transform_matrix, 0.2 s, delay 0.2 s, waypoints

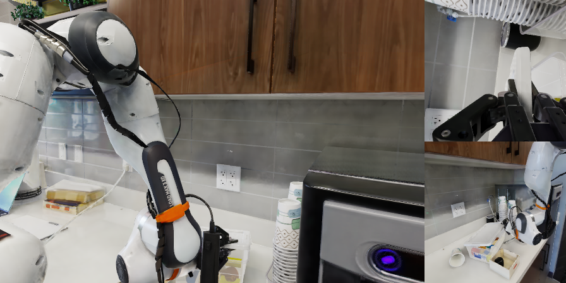R 584 -82 155, 94 -30 -14, -17 -10 -98, 14. Camera -70 -408 545, 84 53 -11, 53 -85 3
matrix: -0.285 -0.173 0.943 0.584 -0.948 -0.096 -0.304 -0.082 0.143 -0.980 -0.137 0.155; gripper: 0.014

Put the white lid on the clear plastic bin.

matrix: -0.269 -0.172 0.948 0.584 -0.951 -0.106 -0.289 -0.080 0.150 -0.979 -0.135 0.157; gripper: 0.000
